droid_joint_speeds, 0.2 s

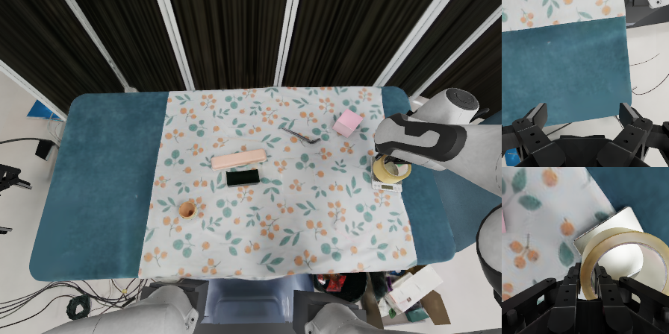R joints -17 20 2 -127 -1 147 -26, 532 -395 78, 0 0 -100, -56 -83 0, 14. L joints 17 -41 31 -149 21 111 81, 219 535 305, 0 0 -100, -100 3 0, 85. Camera 158 33 836, 36 2 -93, 10 -100 2

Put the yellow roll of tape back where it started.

[0.18, -0.54, 0.08, -0.79, 0.00, 0.24, 0.27, 1.00, 0.00, 0.00, 0.00, 0.00, 0.00, 0.00, 0.00, 0.00]
